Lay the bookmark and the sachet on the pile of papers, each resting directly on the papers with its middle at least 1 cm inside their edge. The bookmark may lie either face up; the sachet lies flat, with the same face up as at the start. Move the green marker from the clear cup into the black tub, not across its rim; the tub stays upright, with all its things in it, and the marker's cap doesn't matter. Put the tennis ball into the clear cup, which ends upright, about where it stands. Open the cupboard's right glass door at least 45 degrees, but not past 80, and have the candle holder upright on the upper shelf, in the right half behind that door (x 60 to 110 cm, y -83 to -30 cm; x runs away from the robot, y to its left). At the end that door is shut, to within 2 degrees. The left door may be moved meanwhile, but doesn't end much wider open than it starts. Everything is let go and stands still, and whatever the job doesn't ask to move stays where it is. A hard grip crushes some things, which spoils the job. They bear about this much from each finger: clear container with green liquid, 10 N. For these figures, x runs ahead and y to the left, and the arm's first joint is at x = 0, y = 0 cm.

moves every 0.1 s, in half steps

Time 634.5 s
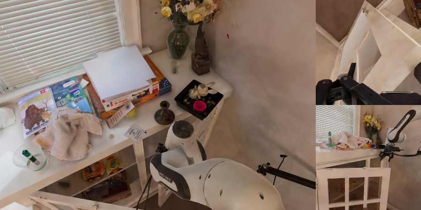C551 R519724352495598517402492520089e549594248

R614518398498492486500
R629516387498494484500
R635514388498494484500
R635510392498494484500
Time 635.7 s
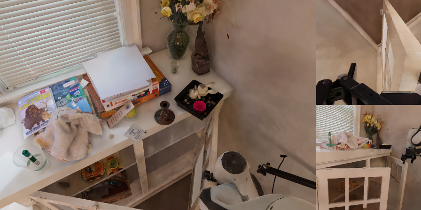C551 R573725323515598515403512523089e559583231

R561510460493492493500
R533510471492490495500
R515508477494490497500
R508508479494490497500
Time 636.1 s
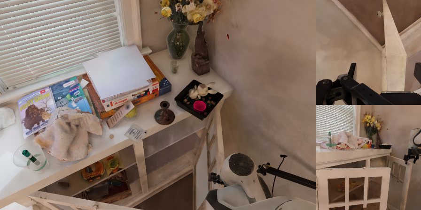C551 R578725322517598514403513522089e561582230

R508508479494490497500
R508508479494492497500
R508508481496494498500
R505504487
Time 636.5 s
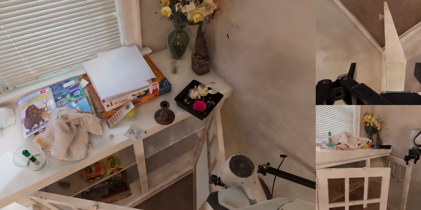C551 R579727320517598513403514519089e561582230

R501502492
hold
hold
hold
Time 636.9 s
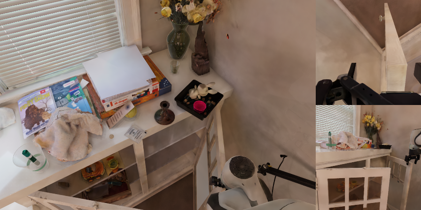C551 R579727319517598513403515518089e561582229

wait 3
R498476502
R494452503
R469414507500496502500
R445382508500492502500
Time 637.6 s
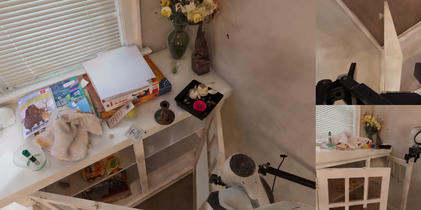C551 R577720320517597514403515517089e561580225

R400378517503484506500
R361386523505478511500
R334404526505472513500
R324418527505468513500
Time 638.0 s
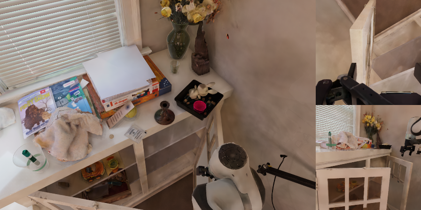C551 R558703324512597521401511506089e559577213

R331420540509468513500
R340416551512468515500
R360402569521470514464
R378390585527472515464
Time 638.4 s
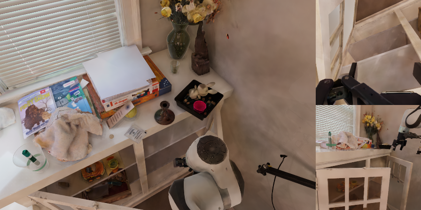C551 R535689332502595531401505490081e557576209

R400378606536476516466
R417370618542478517476
R432382629546482517486
R437394636550484518500
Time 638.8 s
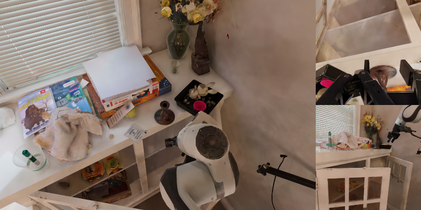C551 R524671345492587549402502480052e557576208

R445440635549488515500
R451484637547492515500
R459524620537496512500
R466544607531500509500
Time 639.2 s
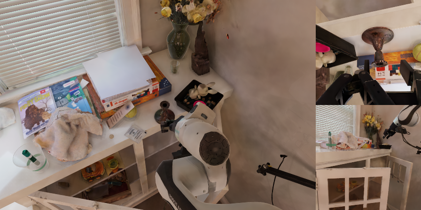C551 R518662363482569570403500475052e554578217

R475540580519500506500
R482526554510500503500
R488512537
R491502527
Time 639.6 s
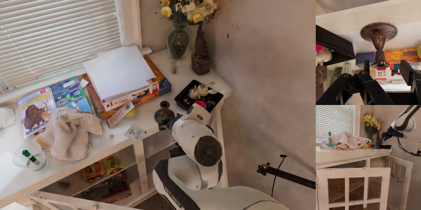C551 R516665368481565574403501475052e552580225

R494500521
R492506519
R494510517
R495510513
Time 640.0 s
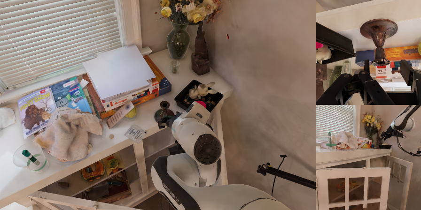C551 R516665370481565574403500475052e552581225

R497508510
R499504506
hold
hold
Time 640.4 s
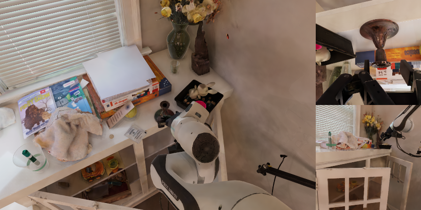C551 R515666371481565574403500475052e551581228

R500496496
R500496496
R500498496
R500498496
R500498496
R500498496
R500498496
R495514513
R489530529
R483546548
R477560566
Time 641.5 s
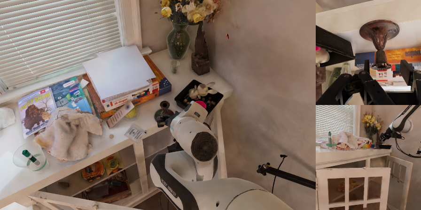C551 R515668373481565574403500475052e551582229

R474564574
R474562574
R476554570
R477546564
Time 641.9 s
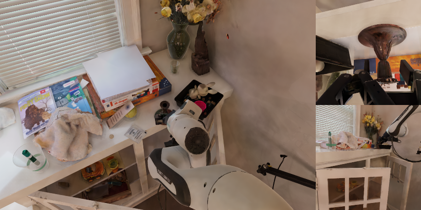C551 R512677381481565573403500475052e548588240

R481532548
R484520534
R488510521
R490506515
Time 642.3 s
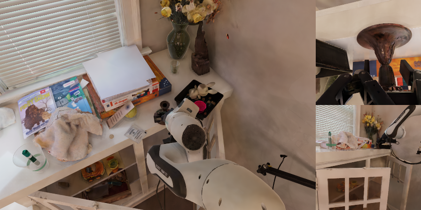C551 R511679386481565574403500475052e547591244

R491504509502500500460
R491506507502500500460
R493508507502500500460
R495508506500500500461
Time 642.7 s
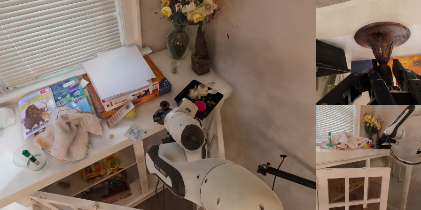C551 R510680386481564574403500475026e546592245

R500504504500500500471
R502502502500500500478
R502502500500500500478
R504502500500500500478
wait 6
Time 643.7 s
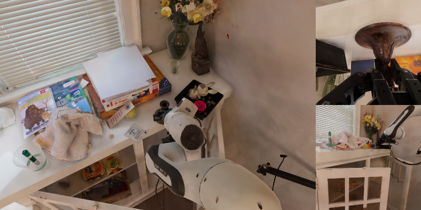C551 R510680387481564575403500475022e546592245

hold
hold
R498502498
R496502498
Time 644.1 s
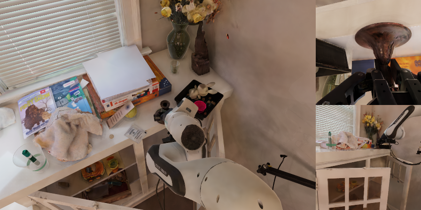C551 R511680387481564575403500475022e546592245

R496502498
R496502498
R496502498
R496502498
R496502498
R496502498
R496502498
R495480493
R493458489498500500490
R508444465492500497490
R525428440487500495490
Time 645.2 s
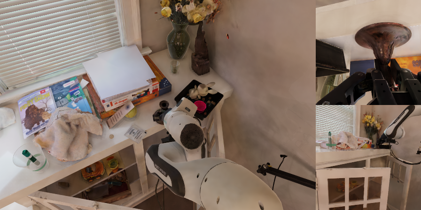C551 R510680386481565574403500475022e546592245

R559432400479500490490
R587446365471500487490
R587508363471498487490
R578564376473496487490
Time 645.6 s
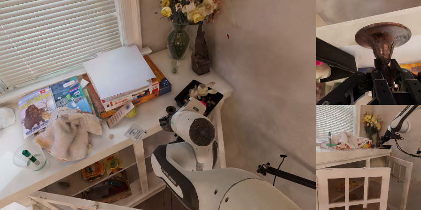C551 R519677373485575564403501475022e550584234

R552618411479496490490
R528652443483494494490
R511664473486494496490
R504666496492496497490
